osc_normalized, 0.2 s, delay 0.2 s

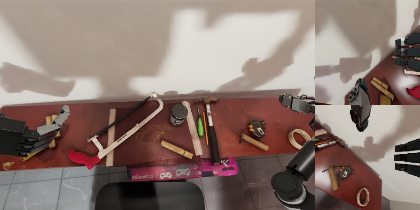R 517 -465 281, 60 20 -78, -20 98 10, 114, tips -112 -40 144, -161 -173 131, -136 -195 131, -109 -214 123. L 457 408 239, 89 27 -37, 27 -96 -5, 114, tips -112 41 144, -161 174 130, -135 196 130, -109 215 122. Base. Camera 227 23 734, 49 -5 -87, -1 -100 6

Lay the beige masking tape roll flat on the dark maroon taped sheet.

[-0.004, -0.030, -0.045, 0.016, -0.045, 0.054, -0.30, 0.001, -0.091, -0.041, 0.190, 0.216, 0.046, 0.183, 0.223, 0.046, 0.174, 0.228, 0.051, 0.007, 0.010, 0.002, 0.002, -0.003, 0.008, -0.31, 0.001, 0.088, -0.040, 0.186, -0.212, 0.047, 0.193, -0.236, 0.051, 0.172, -0.226, 0.048, 0.002, 0.000, 0.000]
